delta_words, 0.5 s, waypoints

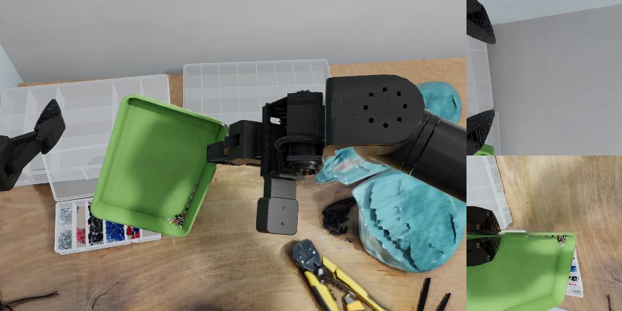R -31 688 397, -48 82 31, -87 -47 -12, 2. L -307 550 422, 7 28 96, 100 -2 -7, 92. Camera 874, 0 86 51, 100 0 0

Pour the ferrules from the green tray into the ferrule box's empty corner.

R left 4 up 29 near 43 tipnear 2 ccw 4 tipright 27 close 2 L right 0
